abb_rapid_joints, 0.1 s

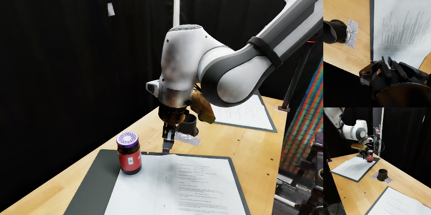R joints 19 36 12 -100 -12 142 1, 605 341 101, 11 6 -99, -57 82 -2, 20. Camera 358 661 474, 55 -67 -50, -77 -63 -1
MoveAbsJ [18.7,36.0,11.6,-100.4,-11.6,142.5,0.6], vmax, fine, tool0;
g_MoveTo 20.4;

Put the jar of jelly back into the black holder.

MoveAbsJ [18.8,33.0,12.3,-95.6,-9.2,134.6,3.5], vmax, fine, tool0;
g_MoveTo 44.4;
